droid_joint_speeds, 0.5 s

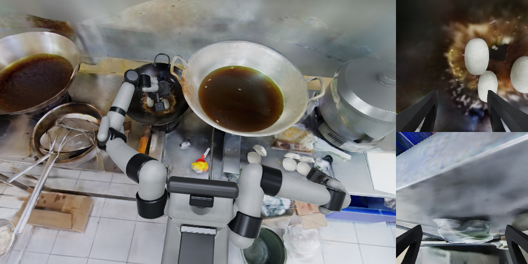R joints -27 81 -67 -67 -78 3 9, 298 -622 23, 54 -27 -80, 46 89 2, 88. L joints -52 42 -25 -76 -52 -67 -59, 569 231 259, 34 -15 -93, -16 96 -22, 52. Camera -177 2 1185, 51 3 -86, 9 -100 1

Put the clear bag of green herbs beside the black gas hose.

[0.02, -0.16, 0.18, 0.25, -0.09, -0.13, 0.08, 0.01, 0.00, 0.00, 0.00, 0.00, 0.00, 0.00, 0.00, 0.42]
